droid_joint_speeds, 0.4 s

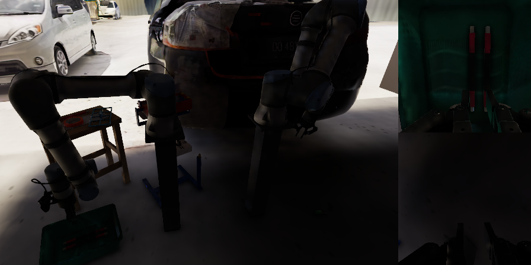R joints -142 -139 -148 16 103 -9, 131 -533 425, 17 14 -97, -67 -71 -22, 25. L joints 20 -173 -109 11 90 4, -26 713 183, 0 0 -100, 97 26 0, 22. Camera -888 276 1096, 85 -18 -49, -20 -98 0

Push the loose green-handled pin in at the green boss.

[-0.51, -0.92, 0.71, 0.28, -0.23, 0.44, 0.73, 0.00, 0.00, 0.00, 0.00, 0.00, 0.00, 0.75]
